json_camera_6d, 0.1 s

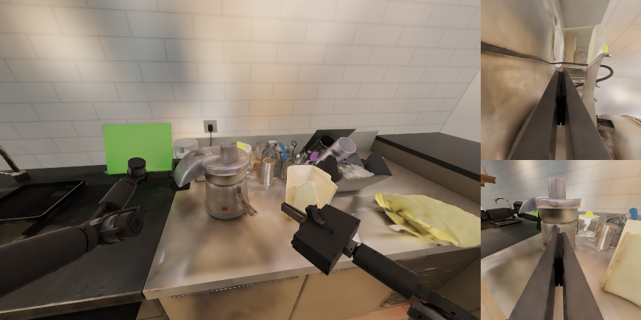R 135 142 460, -62 -30 72, 78 -30 55, 0. L -198 69 838, 80 -3 60, 22 -92 -33, 0. Base. Head 11 28. Camera 544, 1 -88 -48
{"right": {"position": [0.135, 0.142, 0.460], "rotation": [-0.051, -0.907, -0.418, 0.781, -0.297, 0.550], "gripper": 0.000}, "left": {"position": [-0.198, 0.069, 0.838], "rotation": [-0.562, -0.394, 0.727, 0.216, -0.918, -0.331], "gripper": 0.000}, "base": [0.000, 0.000, 0.000], "head": [0.200, 0.497]}

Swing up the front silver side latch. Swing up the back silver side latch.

{"right": {"position": [0.135, 0.144, 0.464], "rotation": [-0.053, -0.907, -0.418, 0.783, -0.298, 0.547], "gripper": 0.000}, "left": {"position": [-0.198, 0.069, 0.838], "rotation": [-0.562, -0.394, 0.728, 0.217, -0.919, -0.330], "gripper": 0.000}, "base": [0.000, 0.000, 0.000], "head": [0.200, 0.497]}
